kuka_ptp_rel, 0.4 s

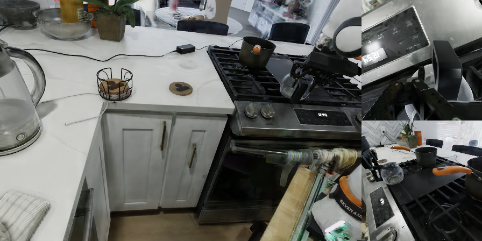R joints -15 -35 -24 -155 -25 131 47, 302 -267 106, 8 -18 -98, 93 37 1, 56. Camera 209 635 461, 45 -64 -62, -74 -66 14

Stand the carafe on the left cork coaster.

PTP_REL {A1 -0.03, A2 -0.01, A3 -0.07, A4 -0.01, A5 -0.04, A6 0.04, A7 -0.07}
GRIP(55.1)
